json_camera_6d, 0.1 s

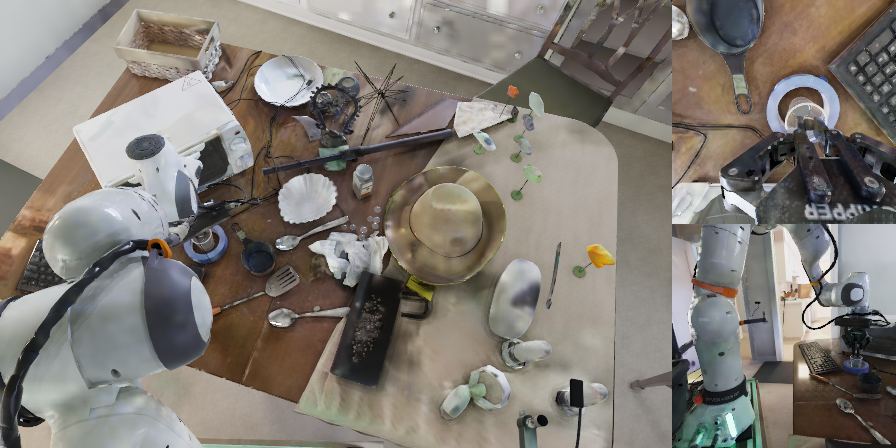R -338 19 1067, 0 46 89, -84 49 -25, 18. Camera 1038, 0 -46 -89
{"arm": {"position": [-0.338, 0.019, 1.067], "rotation": [0.548, 0.742, -0.385, -0.836, 0.487, -0.253], "gripper": 0.018}}

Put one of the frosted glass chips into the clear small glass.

{"arm": {"position": [-0.338, 0.023, 1.075], "rotation": [0.549, 0.744, -0.382, -0.836, 0.486, -0.254], "gripper": 0.000}}
